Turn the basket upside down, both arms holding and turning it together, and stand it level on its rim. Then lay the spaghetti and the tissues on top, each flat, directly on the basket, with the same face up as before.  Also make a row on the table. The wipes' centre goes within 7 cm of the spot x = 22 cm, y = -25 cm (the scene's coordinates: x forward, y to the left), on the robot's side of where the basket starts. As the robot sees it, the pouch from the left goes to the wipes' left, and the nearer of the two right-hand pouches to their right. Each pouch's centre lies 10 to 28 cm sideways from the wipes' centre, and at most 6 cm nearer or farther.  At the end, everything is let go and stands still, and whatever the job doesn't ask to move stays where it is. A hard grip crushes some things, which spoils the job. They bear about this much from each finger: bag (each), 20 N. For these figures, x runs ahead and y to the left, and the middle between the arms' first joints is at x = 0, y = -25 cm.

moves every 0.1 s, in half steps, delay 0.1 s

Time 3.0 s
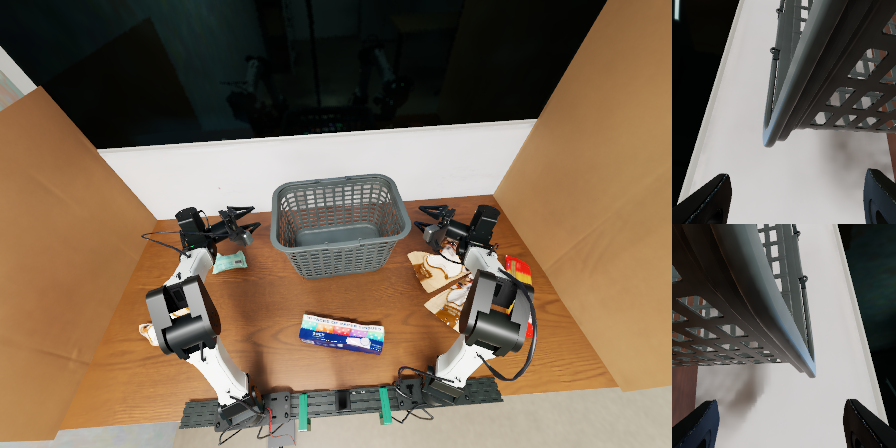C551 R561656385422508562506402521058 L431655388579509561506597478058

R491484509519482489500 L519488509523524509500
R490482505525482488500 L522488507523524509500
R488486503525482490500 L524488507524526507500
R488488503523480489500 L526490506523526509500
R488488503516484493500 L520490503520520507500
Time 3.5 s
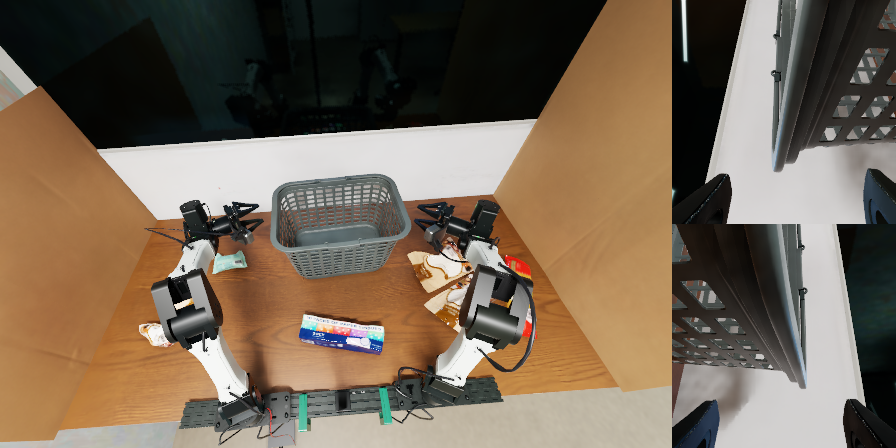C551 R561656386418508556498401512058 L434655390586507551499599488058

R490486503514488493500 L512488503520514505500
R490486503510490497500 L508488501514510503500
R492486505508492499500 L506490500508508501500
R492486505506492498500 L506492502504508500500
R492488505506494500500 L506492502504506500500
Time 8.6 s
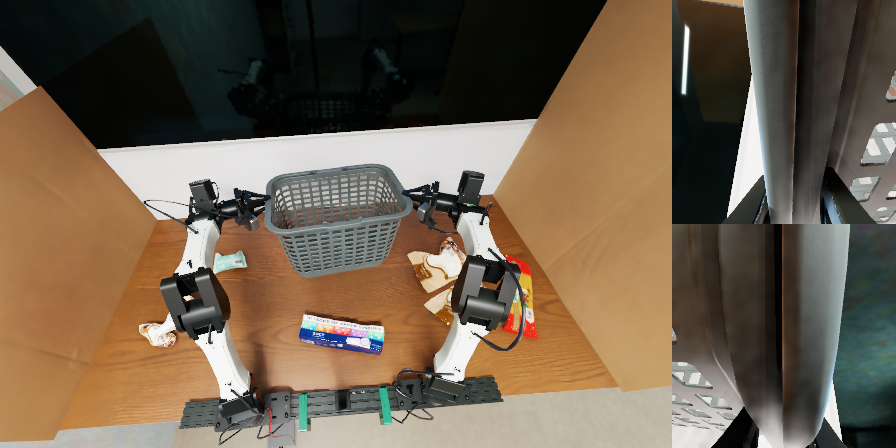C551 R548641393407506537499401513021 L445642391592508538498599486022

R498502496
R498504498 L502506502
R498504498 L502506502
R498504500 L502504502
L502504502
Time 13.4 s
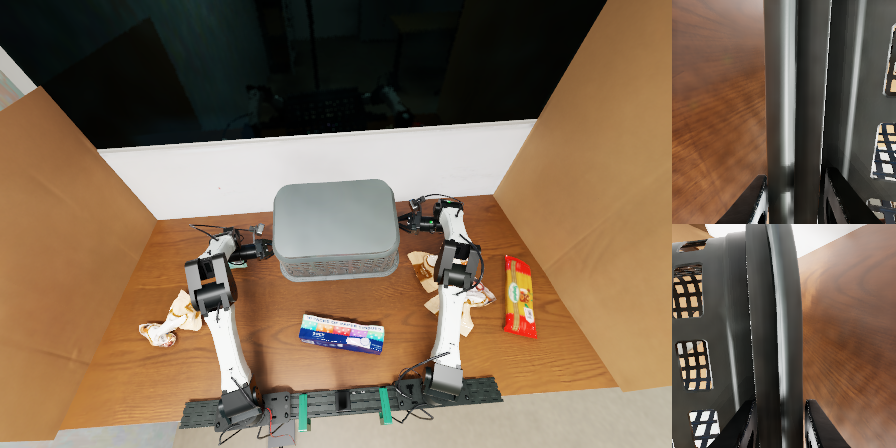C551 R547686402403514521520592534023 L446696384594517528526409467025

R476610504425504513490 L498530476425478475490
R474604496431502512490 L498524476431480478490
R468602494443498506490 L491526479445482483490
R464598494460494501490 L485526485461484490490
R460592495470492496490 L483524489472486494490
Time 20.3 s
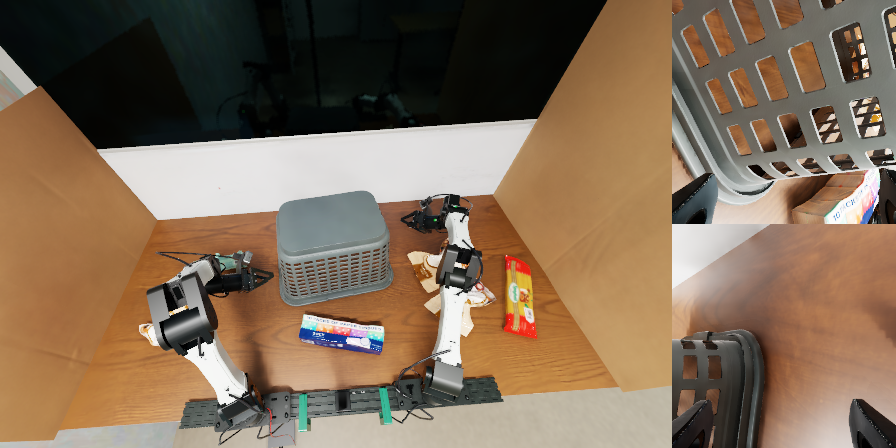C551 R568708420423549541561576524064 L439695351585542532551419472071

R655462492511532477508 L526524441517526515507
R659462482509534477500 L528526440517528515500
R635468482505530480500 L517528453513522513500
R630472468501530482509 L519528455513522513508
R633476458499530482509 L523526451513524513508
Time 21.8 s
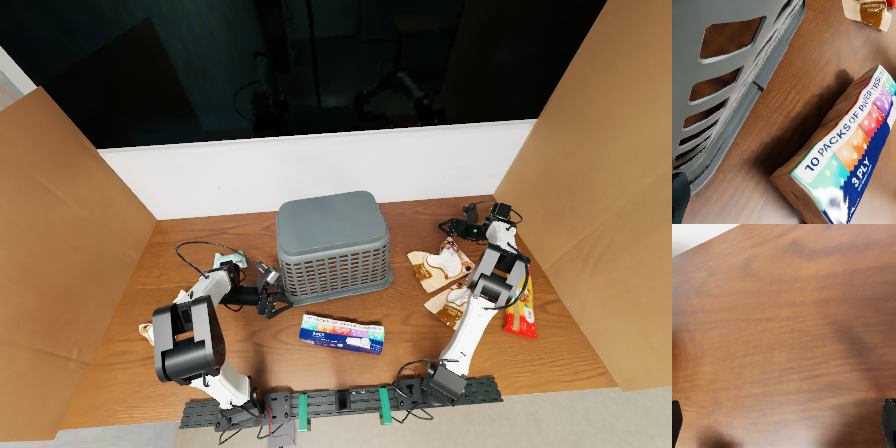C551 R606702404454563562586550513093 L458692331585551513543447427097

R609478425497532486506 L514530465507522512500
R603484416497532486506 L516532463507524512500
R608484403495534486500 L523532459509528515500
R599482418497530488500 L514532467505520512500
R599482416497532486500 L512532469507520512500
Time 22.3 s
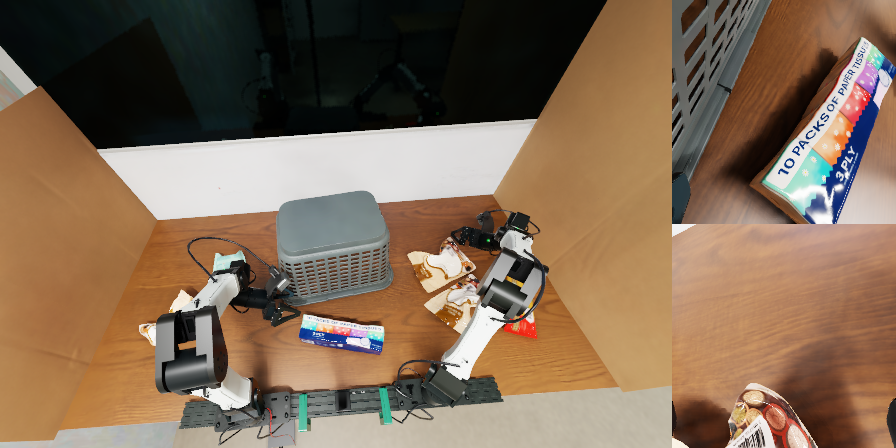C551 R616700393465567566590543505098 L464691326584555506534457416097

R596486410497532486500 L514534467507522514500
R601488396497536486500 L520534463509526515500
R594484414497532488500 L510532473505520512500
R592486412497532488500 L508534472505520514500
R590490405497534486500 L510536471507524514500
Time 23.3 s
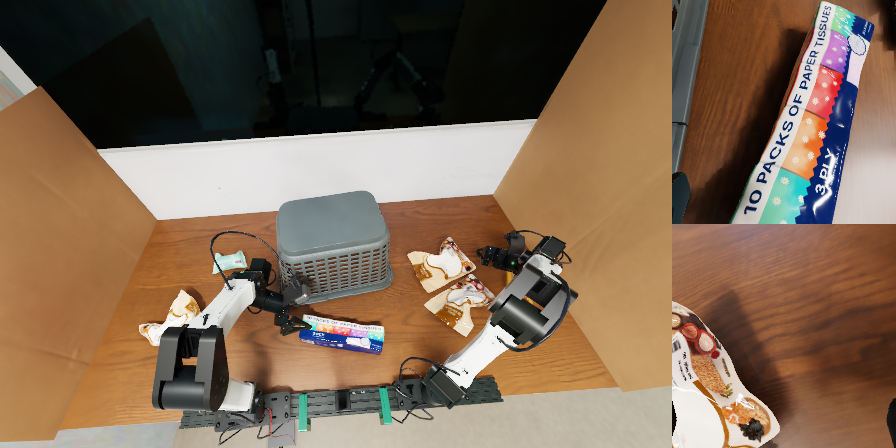C551 R634699371490569571596525490098 L475691318578563495512477403097

R578498403497536488500 L502538476507520514500
R576502401497536488500 L497540478507518516500
R579510397497538486500 L497542480509520517500
R581514387497540486500 L499544478511524517500
R573510398495538490500 L495542482507518516500
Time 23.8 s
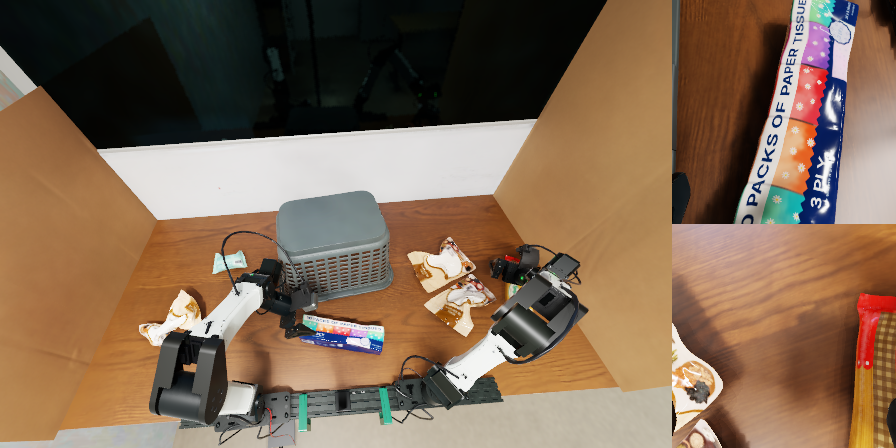C551 R642700359506569573597514479098 L480692315573567492500488401097

R562514412495534490500 L489544483507516516500
R557516421497532490500 L485544487507514516500
R555520421497532492500 L485544489505514516500
R553520421496532496500 L485544489503512516500
R549516427496530498500 L483542491501510514500
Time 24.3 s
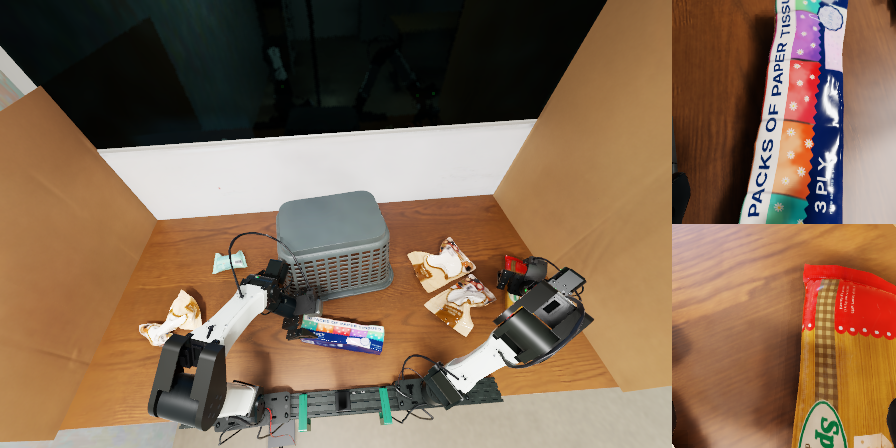C551 R648704351518568571596506471098 L481693314569572491491496400097

R546512431496530498500 L483540491501508512500
R544512435496528498500 L483540491499508512500
R542514435496528500500 L483540489499508512500
R542514433498528500500 L483538489499508512500
R542514433498528500500 L485538489499508512500
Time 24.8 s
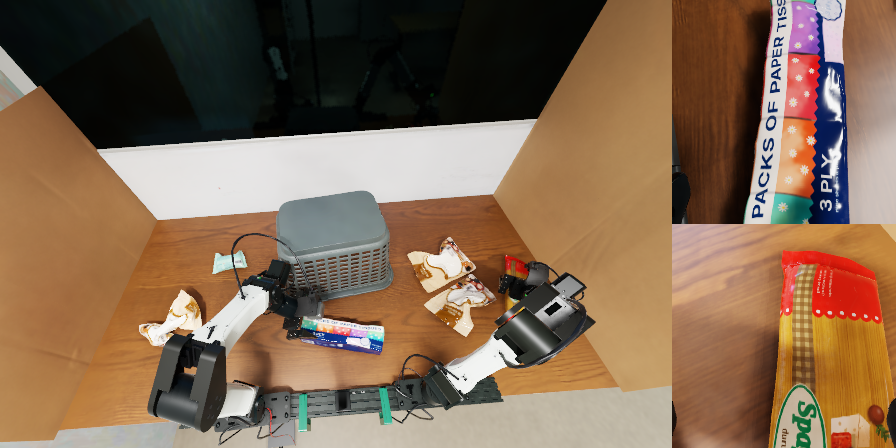C551 R650706348523568570595502468098 L481695314567573492487500401097

R540512436498528502500 L485536491497506512500
R536510440498526504500 L483536491495504512500
R534508444498524504500 L483536491495502510500
R534508444498524504500 L483536491495502510500
R534508444498524504500 L484530493496502508500
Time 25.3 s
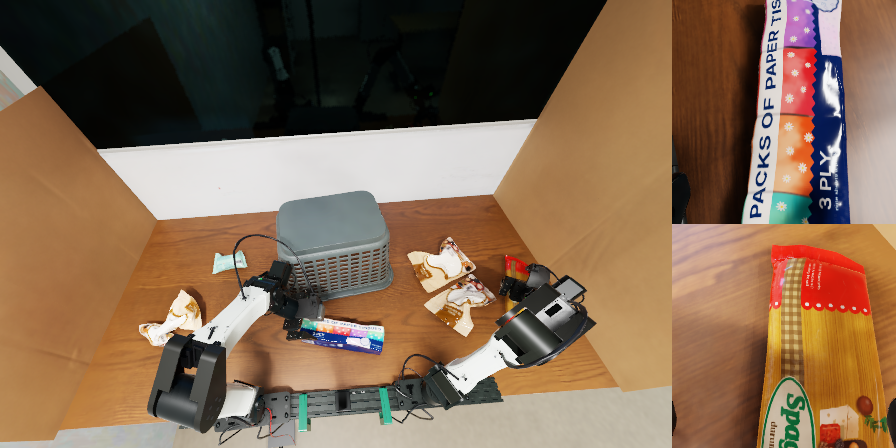C551 R651707347525567570594500466098 L481696313565575491485501401097

R533506446498524504500 L490522497496502506500
R529502456498520504500 L494516498496502504500
R518496475500514502500 L496510498
R507494488502508502500 L496504500
R502494496
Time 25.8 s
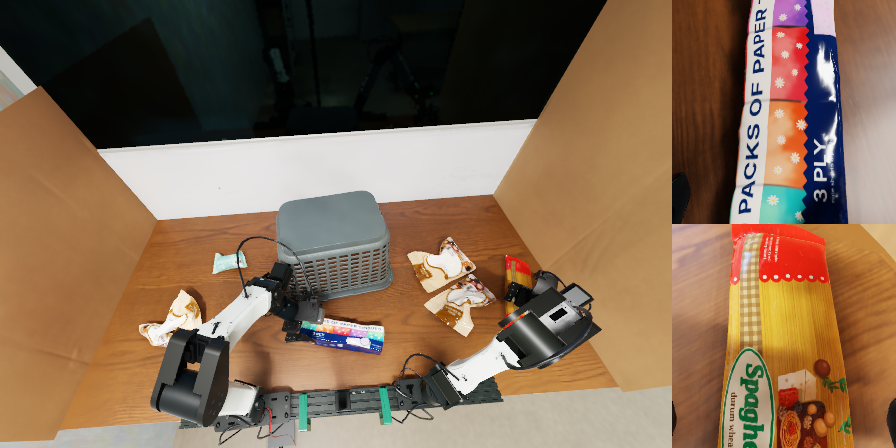C551 R655709341530569566591500458098 L480699312563577489483500401097

R502494498
R502496500
hold
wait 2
L513486483506496500500
L526474468512494501500
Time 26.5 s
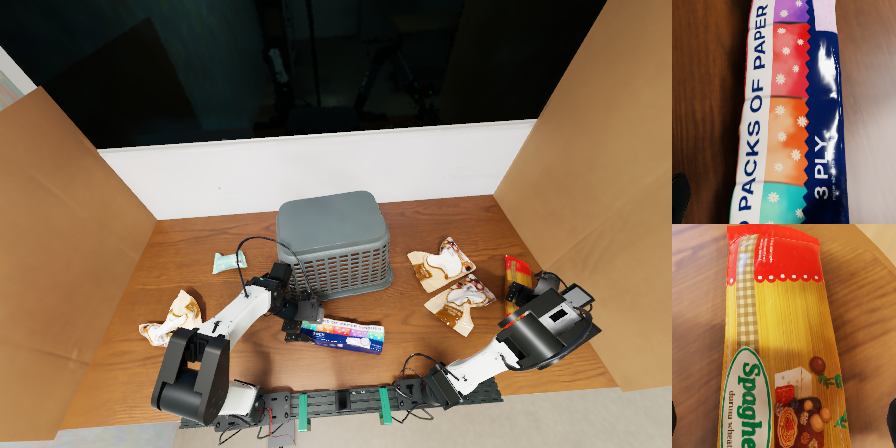C551 R655708340531569566590501456098 L479700312563577489484500401097

L550466463512492501500
L566466476510490501500
L563480482500488502500
L541490487496486504500
L530500498494490502500
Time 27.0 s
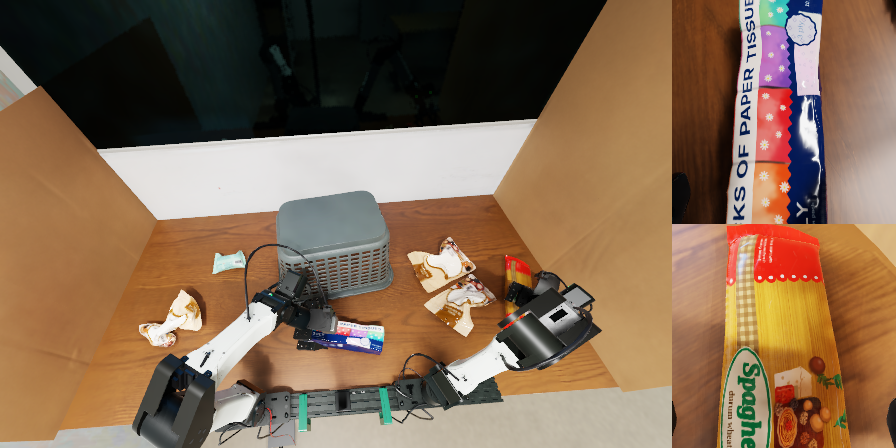C551 R655708340531569566590501456098 L490695307563577495483507402097

L526506508494494502500
L525510510492498499500
L525508512494500500500
L527498514498502498500
L531490516500502496500
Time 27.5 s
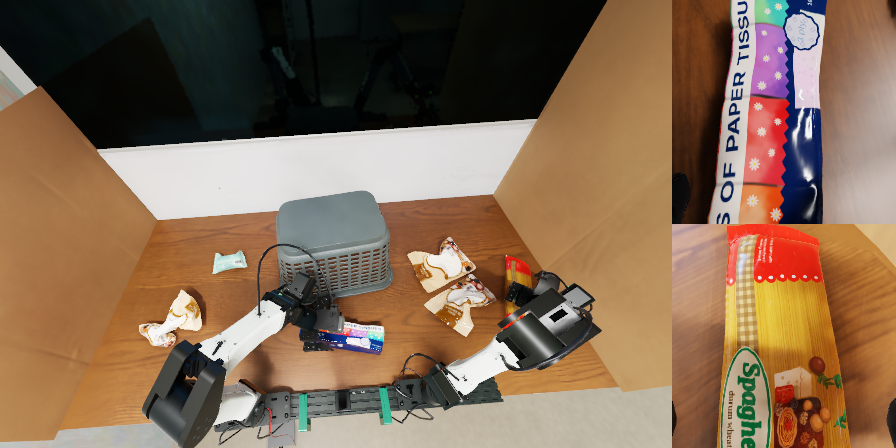C551 R655708340531569566590501456098 L493700306561579491486500401097

L531488518500504494500
L531488518500504494500
L531488516501504492500
L527484514502504492500
L523480511504502492500
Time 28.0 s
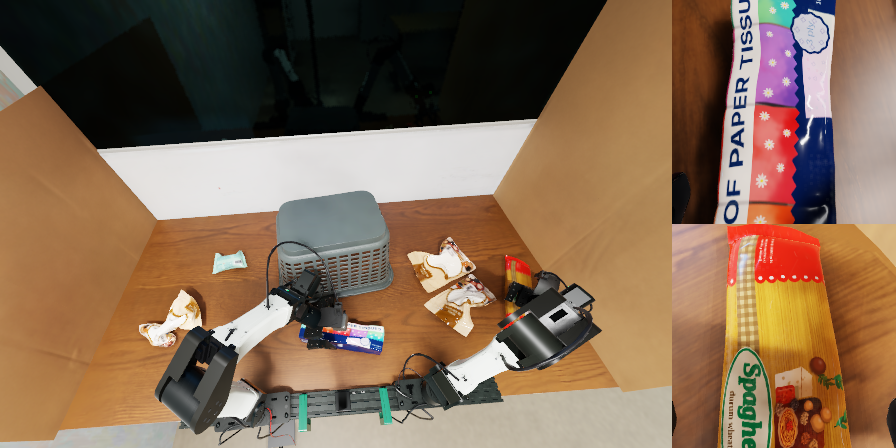C551 R655708340531569566590501457098 L495702308560579488485497401097

L521478509504502492500
L521478509504502492500
L521478509504502492500
L521478509504502492500
L516482507502500494500
L510488503
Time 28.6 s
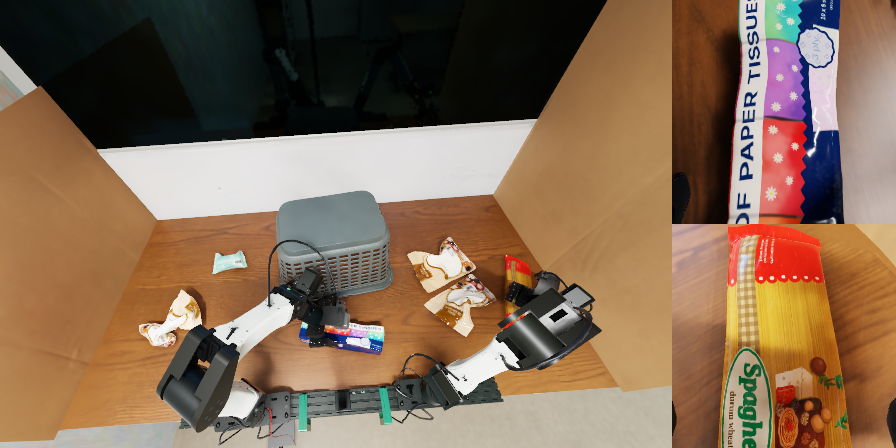C551 R655708340531569566590501457098 L497700309562578488483498401097

L504494502
L502496502
hold
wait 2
L500516494498502502500
L499536486492504505500
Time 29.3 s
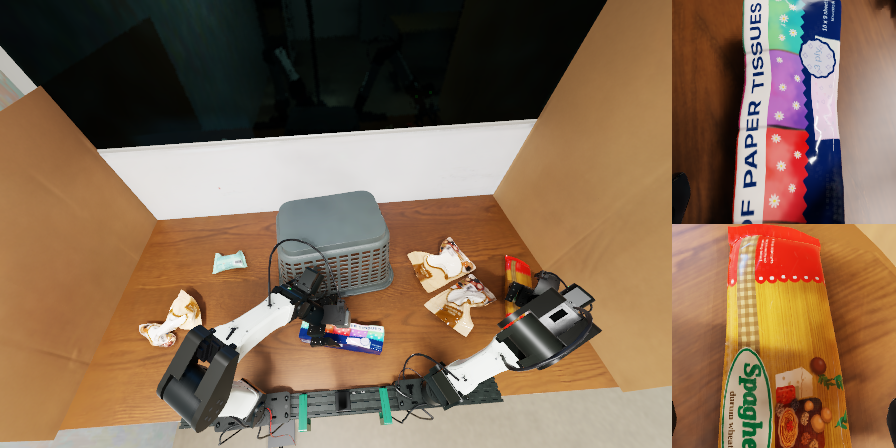C551 R655708340531569566590501457098 L498700309563577489484499401097

L499552484492504507500
L497564484492502507500
L493566482492502505500
L488574475490500507500
L488574473489500509500
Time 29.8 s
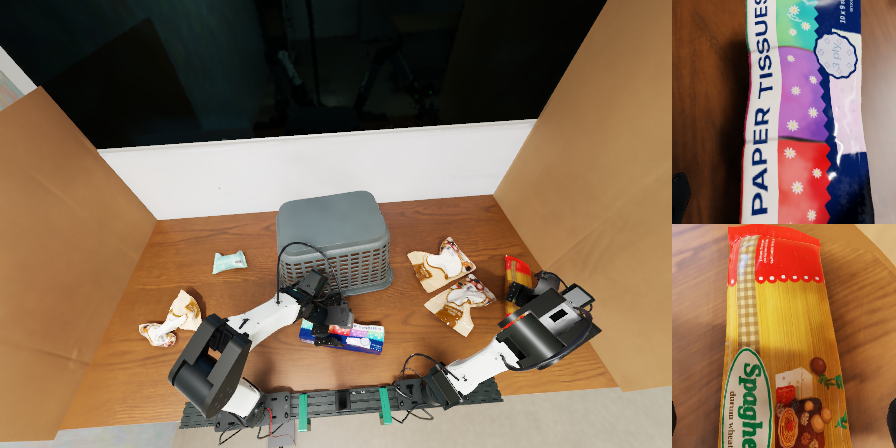C551 R655708340531569566590501457098 L500706311563576488482500402097

L488572471489500509500
L489552481494500506500
L493536492498500504500
L491524491498500504460
L487524485496498506460
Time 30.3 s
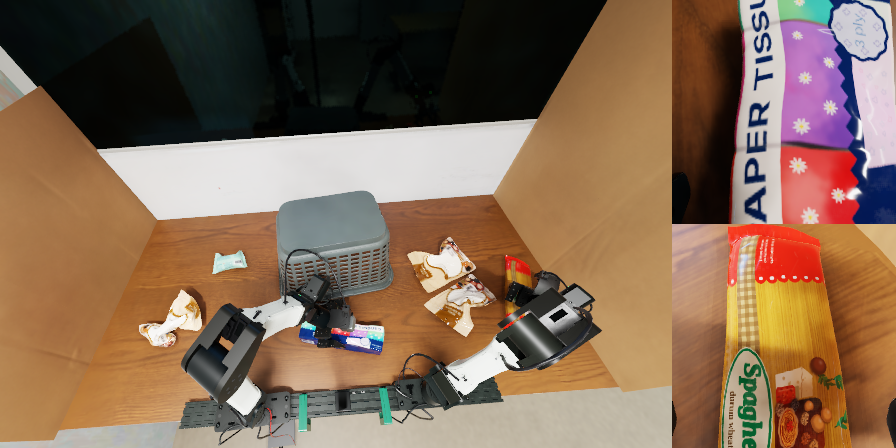C551 R655708340531569566590501457098 L502712311565576489481502402088

L485524483496498506460
L483524483494498508460
L483524481494500508460
L483524481494500508460
L485522483494500508460
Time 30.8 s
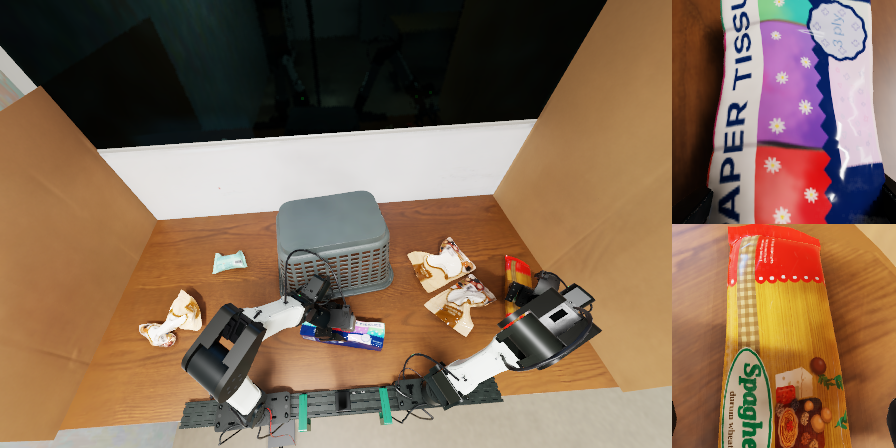C551 R655708340531569566590501457098 L502712312565575490482502402060

L485498483494500508490
L485472483494500508490
L493436492500494504490
L505408510508488499490
L524372538517478487490
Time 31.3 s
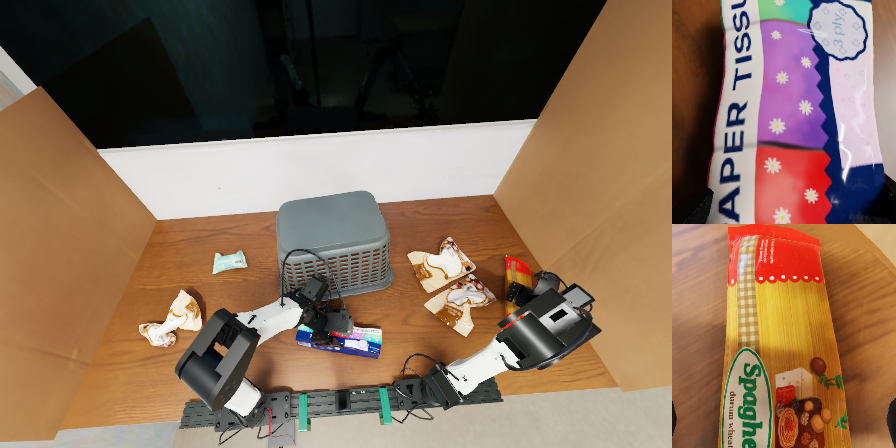C551 R655708340531569566590501457098 L499710306561578484483494402060

L543340557518470473490
L541366553516476475490
L537364550504478472490
L531358552494480470490
L534332566492480461490
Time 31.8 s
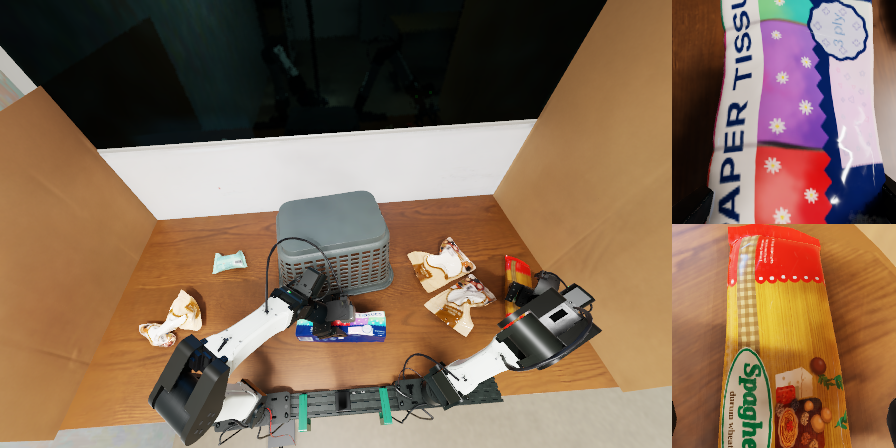C551 R655708340531569566590501457098 L502693311566575495497496400060

L528358558498486464490
L525360554494490466490
L519356549492488469490
L520330563496484468490
L517362545502490474490
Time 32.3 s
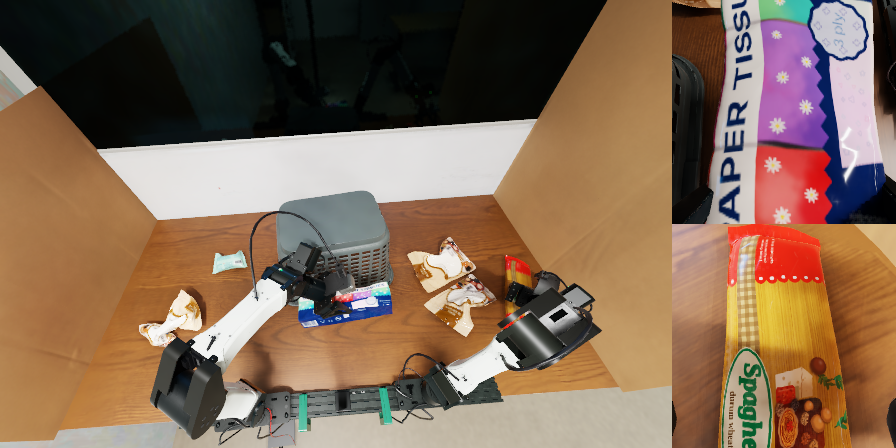C551 R655708340531569566590501457098 L505672322576565499509488401060

L512364537503486478490
L508358533503480484490
L501334546509470487490
L493322552515460491490
L478346557512452497490
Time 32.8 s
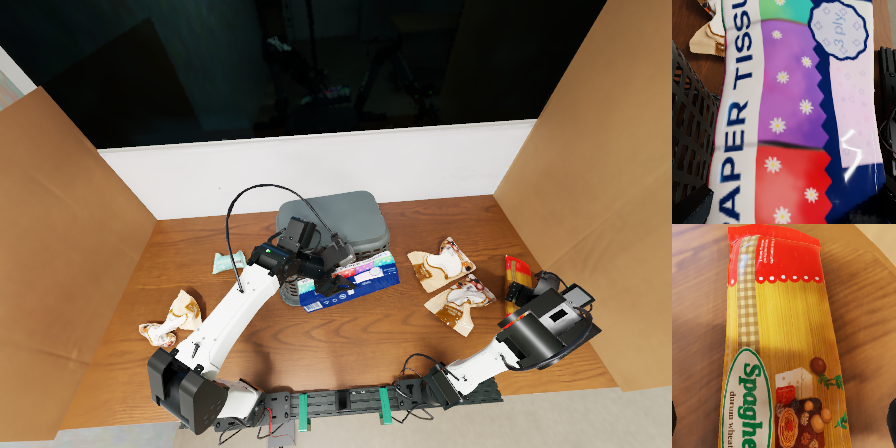C551 R655708340531569566590501457098 L506649328579560508521486403060

L468370564510448501490
L461400574506446502490
L455416581506444504490
L447430585506442506490
L442434587507442508490
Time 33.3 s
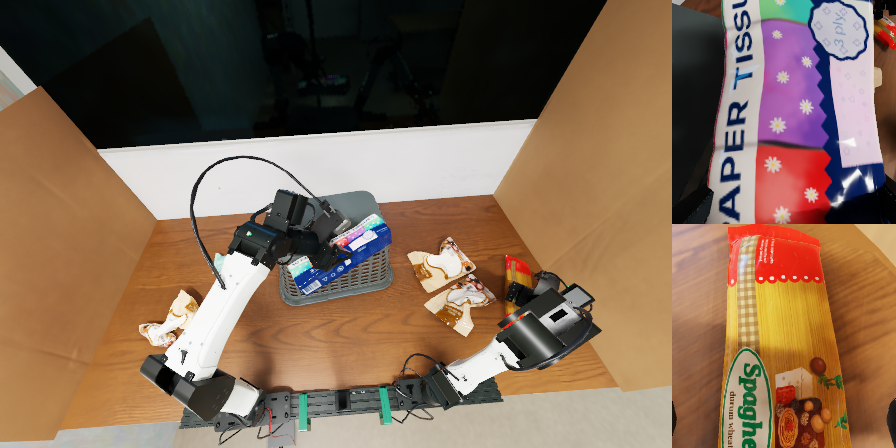C551 R655708340531569566590501457098 L501632340570564531549488414060

L438442588509442509490
L436450592509444509490
L450456565510458505490
L450462565512458507490
L448464569510456507490
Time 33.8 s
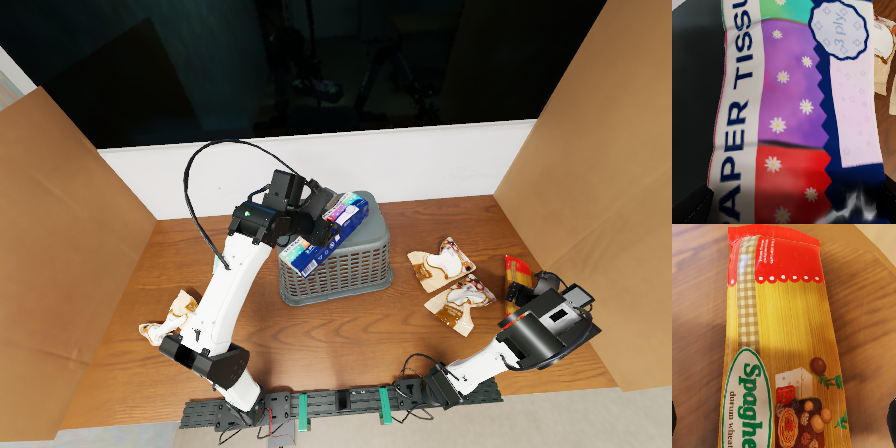C551 R655708340531569566590501457098 L493630355552571548574492433060

L454460561512464505490
L450472567512460505490
L448478569510458507490
L454472559512462505490
L454478557510462505490
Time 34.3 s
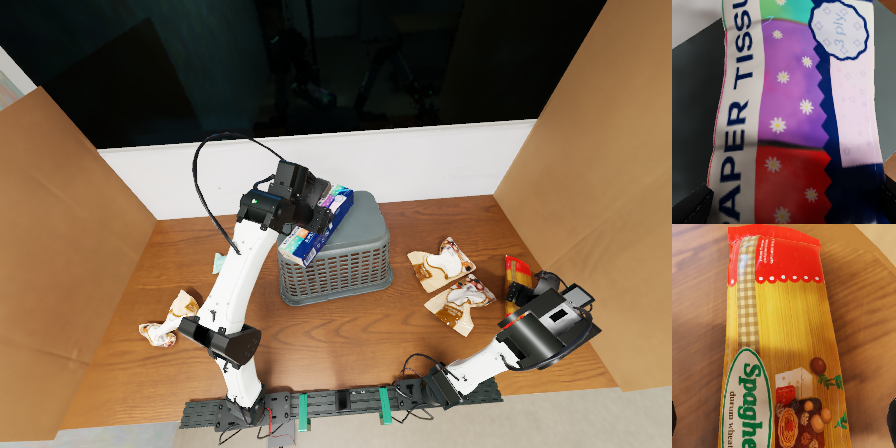C551 R655708340531569566590501457098 L487633366536575555586496450060

L457478549510464503490
L459476548512466503490
L459476540510468503490
L464474532510470501490
L468472526512472499490
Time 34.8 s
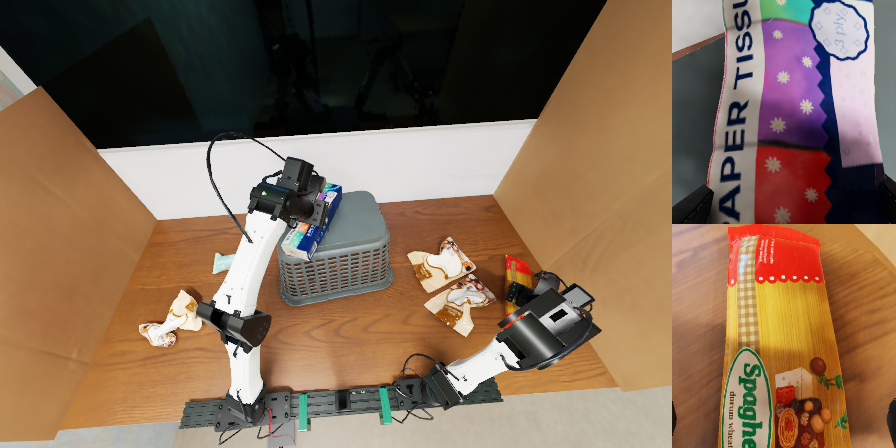C551 R655708340531569566590501457098 L482638374522579558594499466060

L471470522512474499490
L473470520510476499490
L475474520510478501490
L477476521510480501490
L479472517512482501490
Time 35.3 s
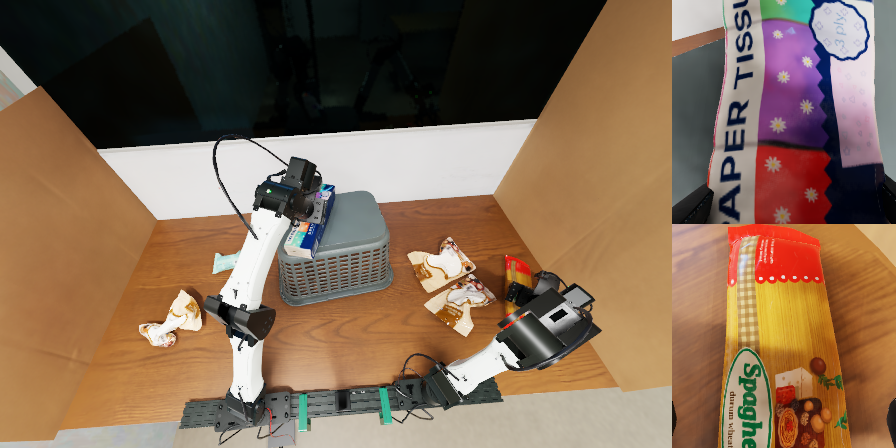C551 R655708340531569566590501457098 L480640377515580558597499477060

L481470513512484499490
L483468509512488499490
L486468507510492499490
L488468507510494501490
L488468507512494501490
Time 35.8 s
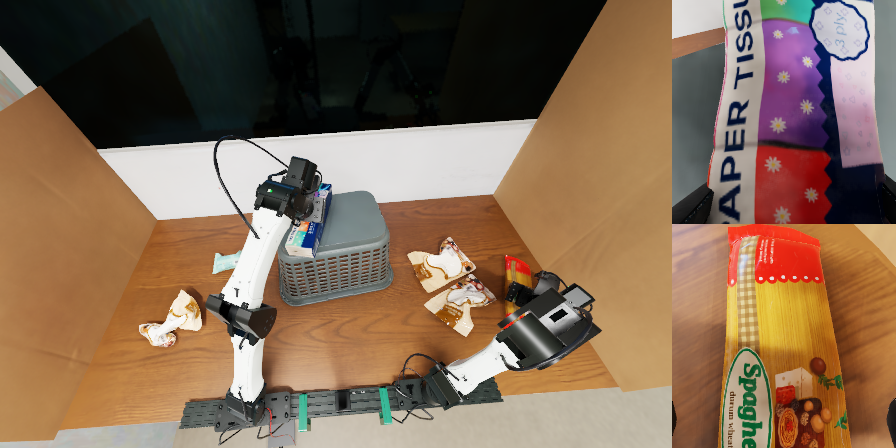C551 R655708340531569566590501457098 L479640378512580559598499482060

L490470507512494499490
L492474503510496499490
L492482496
L492482496
L494484494
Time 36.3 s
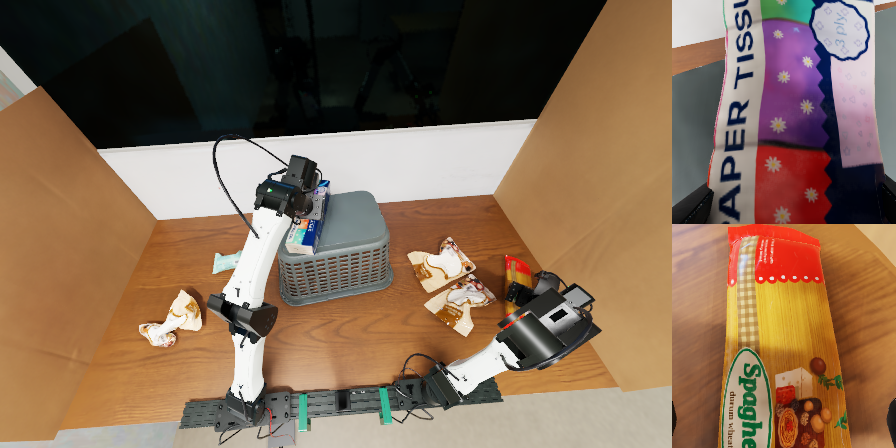C551 R655708340531569566590501457098 L478639380510578561599500484060

L494484494
L496486494
L498492498
hold
hold
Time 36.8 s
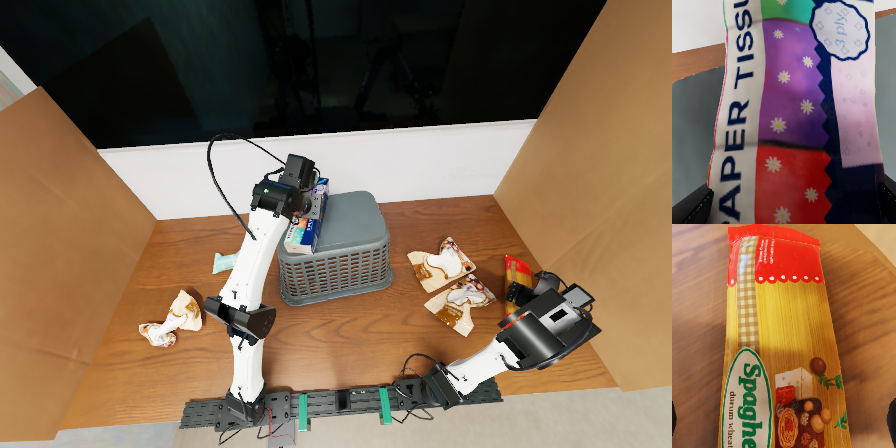C551 R655708340531569566590501457098 L477637379510577563599500484060

hold
R500514504500494502500 L497518492494500504490
R499530508498490504500 L493532484488500505490
R498532508498490504500 L495528484490500503490
R492550503496492508500 L498516494
R488554501495496510500 L502504502502500498490
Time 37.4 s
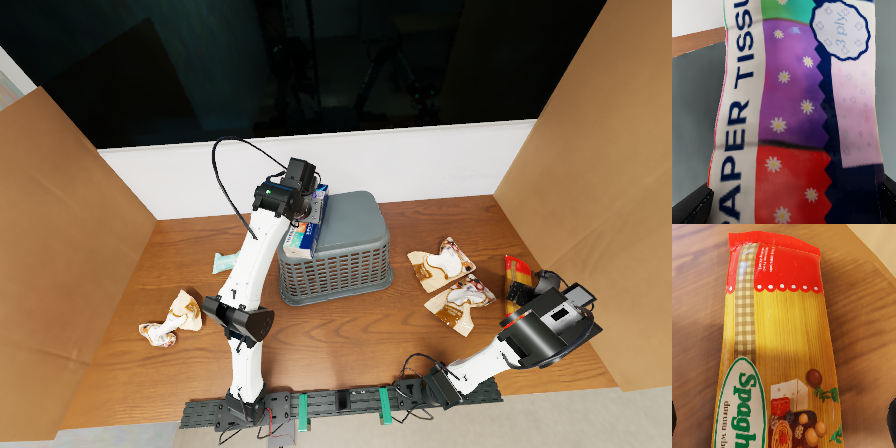C551 R656709341530568567591500459098 L477641377509580559599501484060

R490548501498498508500 L502504502
R492546501498498508500 L502508500
R488546501498498508500 L500508498
R486550501498498508500 L500510498
R486544501498498508500 L500510498
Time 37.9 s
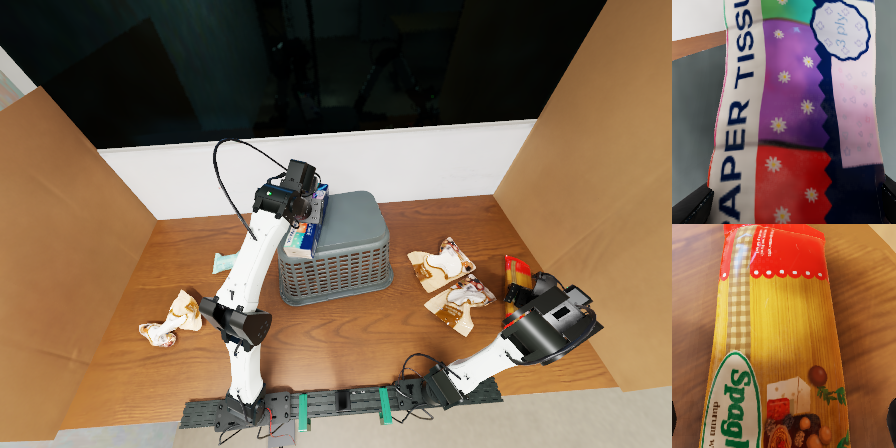C551 R657712342529568567592500460098 L477641378509579561599501484060

R486546501498498508500 L502510502502500500490
R486550501498498508500 L504510504
R488550503500498506500 L504508504502500498490
R484548501498498508500 L504508502
R480544499497498510500 L502506500
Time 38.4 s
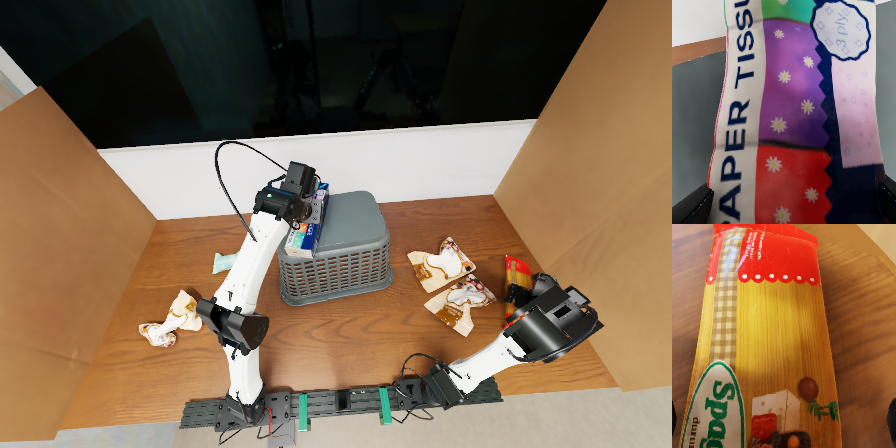C551 R659714343532566568592498460098 L477642379510577563599500484060

R476542498495498510500 L502506498
R478540499497498510500 L502506498
R476540497495498512500 L502506498
R476542495495498512500 L502506498
R478536495495498510500 L502506498
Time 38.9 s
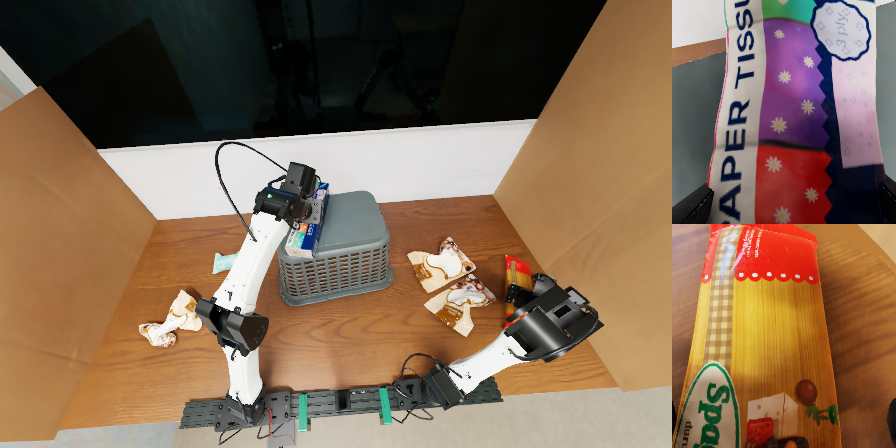C551 R659716343531566568592498460098 L477642379510577563599500484060

R480526495498498508500 L502504498
R486520495498500506500 L502504498
R492510498 L502504498
L502504498
L502504498
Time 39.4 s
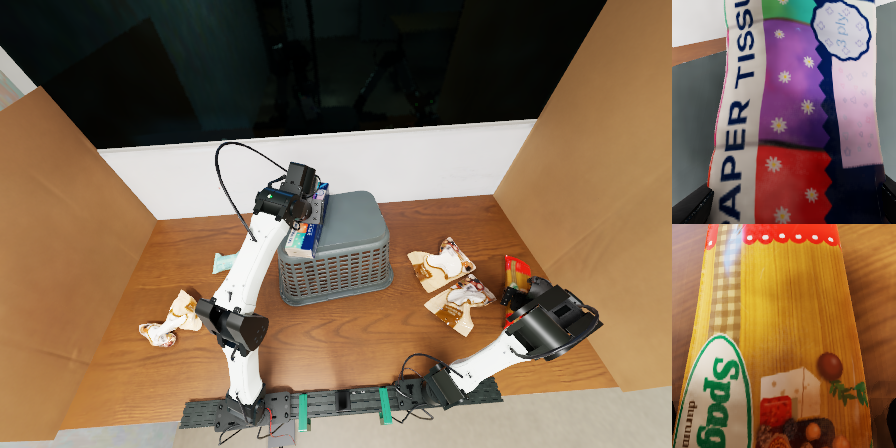C551 R657720342528568567592501460098 L477642379510577563599500485060

L502504500
L502504500
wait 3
R500498502500500500460 L502504500500502500521
R502498502500500500460 L502504500500502500521
R504472500500500500460 L499490490500502502518
R504450500500500500460 L497472482
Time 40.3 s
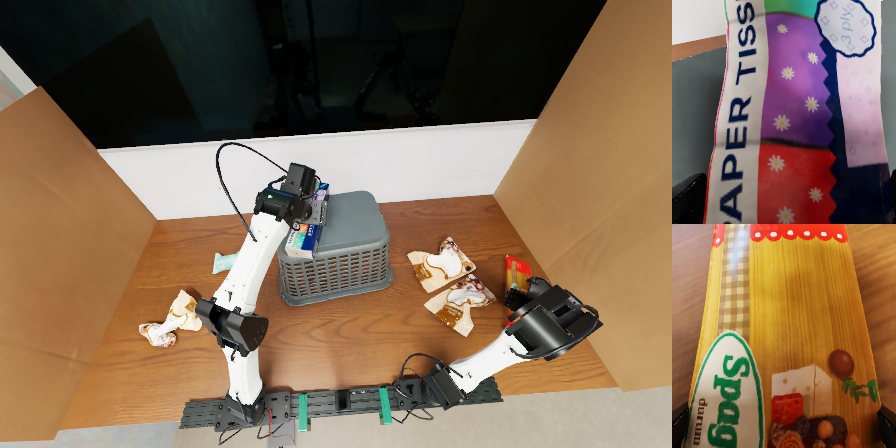C551 R656720342528568568592501461074 L477643379510578562599500485079

R506414502500500496460 L496450470
R512382505502500492460 L498426468506502498500
R513360515505500486490 L496424472508504497500
R518342527509500479490 L497438480508506497500
R528352536514498473490 L502474492504506498500
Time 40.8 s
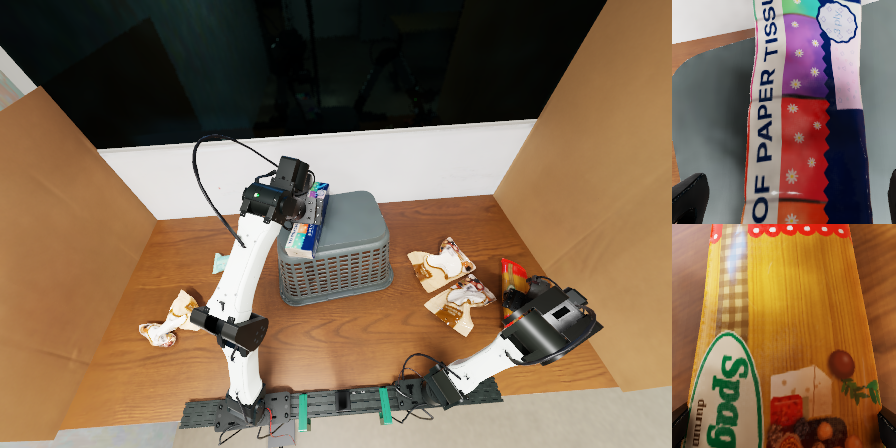C551 R650716339520576562591509460073 L474632371510578562599500485079

R536366538518498471490 L508494502
R530370536518498475490 L504494500500506502500
R508362537513498479490 L486484495502514504500
R493342544515498477490 L472474494504520504500
R505346546520498473490 L474488500502518504500
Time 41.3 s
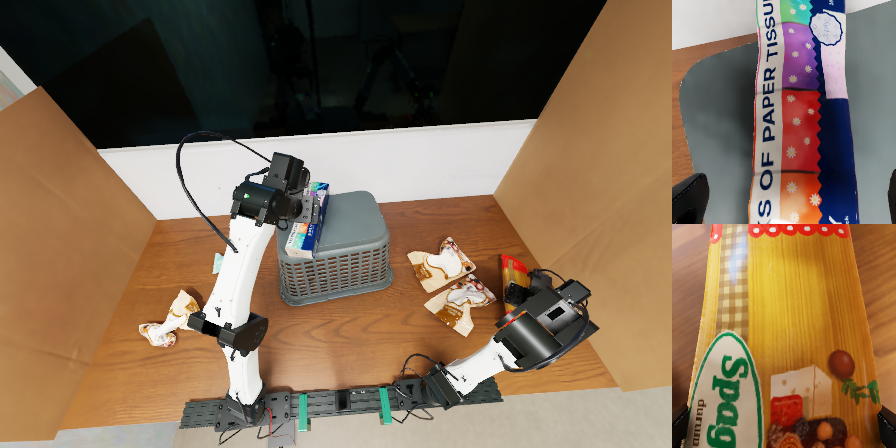C551 R647708340519578560592508461073 L473628369512577563598499482079

R522364539520498473490 L488486501504514502500
R512370535517500479490 L486480495504518502500
R510386529515500481490 L486480495504514502500
R494366540517498479490 L468480500506516504500
R481350545517498477490 L458492503504520506500
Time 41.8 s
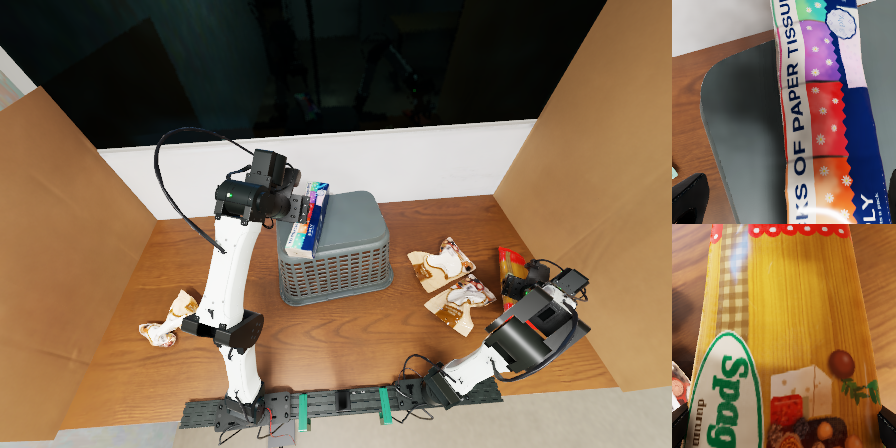C551 R643701343520578560592506462073 L468625368516577562597500476079

R489360541517498479490 L466496502502518506500
R489354543519498477490 L462496498501520508500
R506372534519502479490 L480496495502518506500
R488370535517500479490 L466498500501518508500
R473360542519500479490 L456502501501520508500
